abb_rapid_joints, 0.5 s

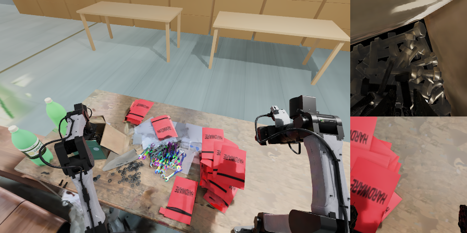R joints -13 76 99 -84 -7 -12, 274 -347 323, 50 2 -87, 1 -100 -1, 94. L joints 20 140 128 -61 -5 -52, 507 509 72, 24 18 -96, 93 -33 17, 19. Camera -123 46 867, 70 -3 -71, -5 -100 0
T_ROB_R: MoveAbsJ [-12.7,76.0,99.0,-84.0,-7.2,-11.7], vmax, fine, tool0;
T_ROB_R: g_MoveTo 94.0;
T_ROB_L: MoveAbsJ [19.6,139.9,127.9,-61.2,-4.9,-51.8], vmax, fine, tool0;
T_ROB_L: g_MoveTo 18.7;

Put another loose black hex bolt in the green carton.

T_ROB_L: MoveAbsJ [19.6,138.9,128.5,-62.1,-5.2,-51.9], vmax, fine, tool0;
T_ROB_L: g_MoveTo 20.1;
